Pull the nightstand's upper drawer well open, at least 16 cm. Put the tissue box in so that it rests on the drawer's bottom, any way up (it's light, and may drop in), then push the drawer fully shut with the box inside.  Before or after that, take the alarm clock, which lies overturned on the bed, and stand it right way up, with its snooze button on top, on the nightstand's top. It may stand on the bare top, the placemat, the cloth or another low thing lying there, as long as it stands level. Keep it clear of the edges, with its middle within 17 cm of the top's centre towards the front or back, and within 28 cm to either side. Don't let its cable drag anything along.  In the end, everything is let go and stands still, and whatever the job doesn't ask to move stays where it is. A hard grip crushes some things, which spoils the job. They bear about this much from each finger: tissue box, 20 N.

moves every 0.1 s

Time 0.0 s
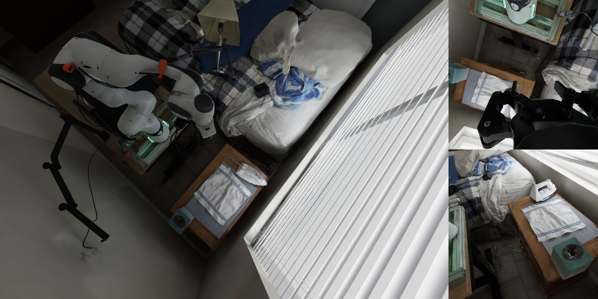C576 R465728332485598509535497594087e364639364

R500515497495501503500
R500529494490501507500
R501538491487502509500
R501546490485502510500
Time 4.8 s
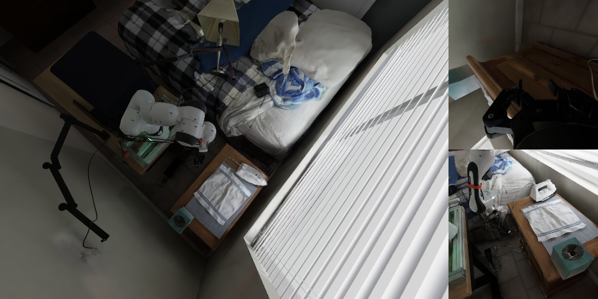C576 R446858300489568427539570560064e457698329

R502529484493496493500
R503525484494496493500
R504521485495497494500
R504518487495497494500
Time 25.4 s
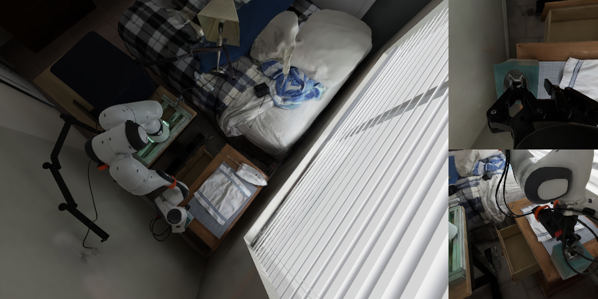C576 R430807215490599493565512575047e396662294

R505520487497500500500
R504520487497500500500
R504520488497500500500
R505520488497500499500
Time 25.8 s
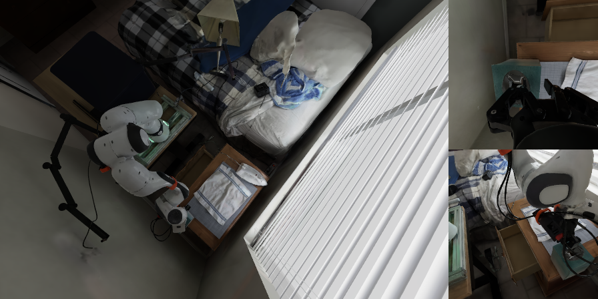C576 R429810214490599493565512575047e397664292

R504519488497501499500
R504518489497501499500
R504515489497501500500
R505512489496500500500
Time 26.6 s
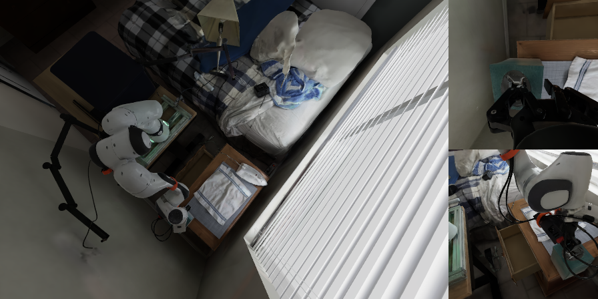C576 R430813213490599491565513575047e398666290

R504508492
R503507495
R502504497
R501501498
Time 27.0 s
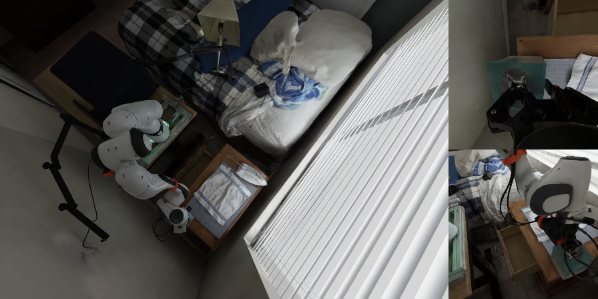C576 R431816211491599490565514575047e398668289

hold
R499498500
R499498501
R499498502
R499498502
R499498502
R499498502
R499498502
R499498502
R499498502
R499498502
R499498502
R499498502
R499498502
R499499503
R499499503
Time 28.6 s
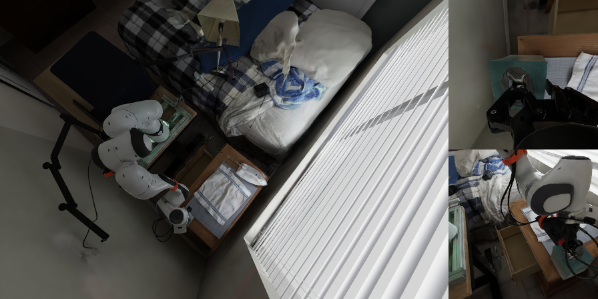C576 R431815211491599489565514575047e398668289

R499500503
hold
hold
hold
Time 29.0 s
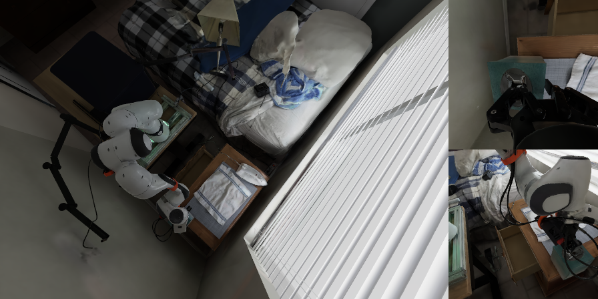C576 R431815212491599490565514575047e398668289

R500500499500500500482
R500500499500500500482
R500500499500500500485
R500500499500500500495
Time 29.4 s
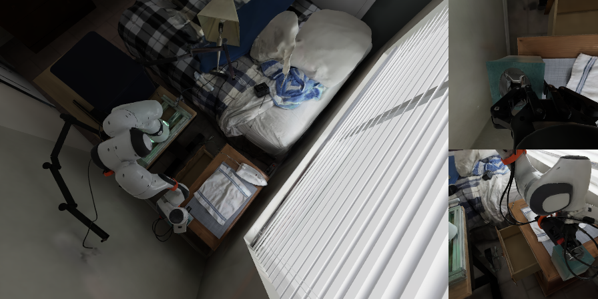C576 R431815211491599489565514575029e398668289

hold
hold
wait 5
R502498502496500504500
R504496504492500508500
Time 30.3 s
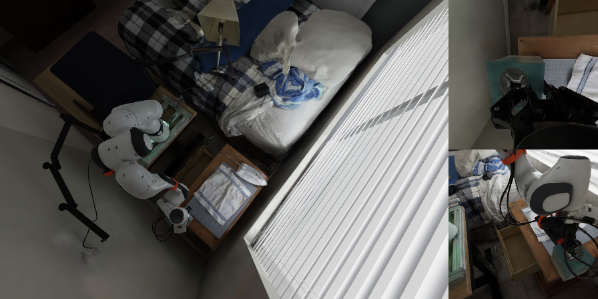C576 R430815211489599488565516575029e400667290

R507485506488500510500
R510474510487500511500
R510459523490500507500
R507447534493500504500
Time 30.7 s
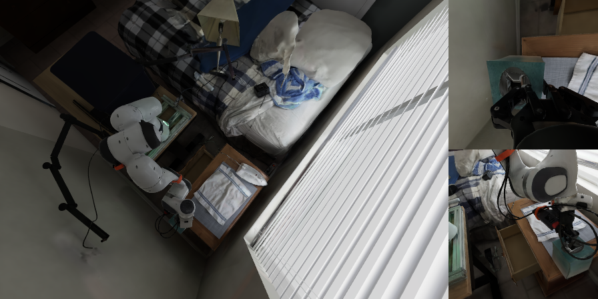C576 R434809214479595478562531573029e408664296

R501455546496500502500
R496466553
R494479557499499501500
R494489547
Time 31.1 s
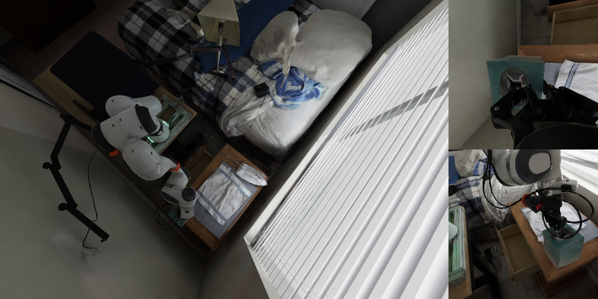C576 R435800227478594475560533572029e406654307

R496494546
R497495545499499499500
R498496548
R499496540
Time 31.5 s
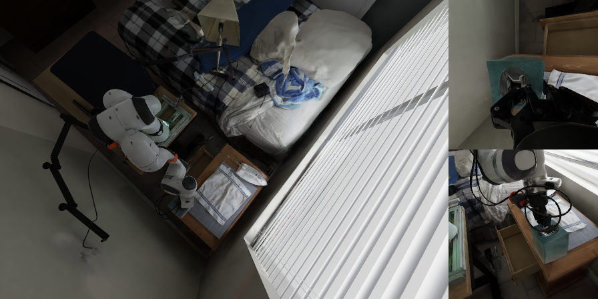C576 R433800239477594475559534573029e405650313

R498496541498499498500
R497495542
R495496547498498499500
R497496539
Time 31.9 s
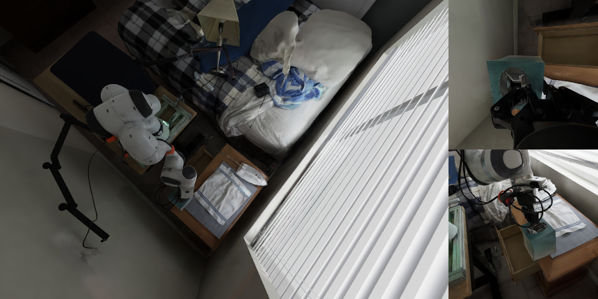C576 R432800251476593474558535573029e404647318

R495496540
R493496541
R490497545498500498500
R492497538498500498500
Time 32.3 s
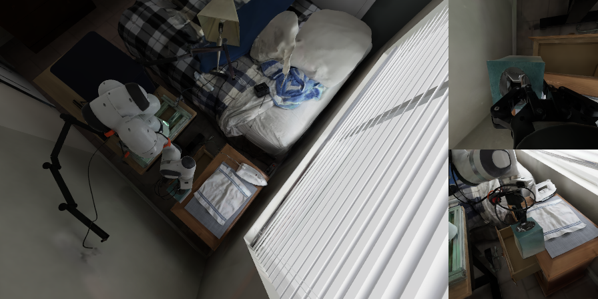C576 R430801262475593473558536573029e402644323

R493501538497500497500
R493505538497499497500
R492509540497499497500
R494508535498499497500
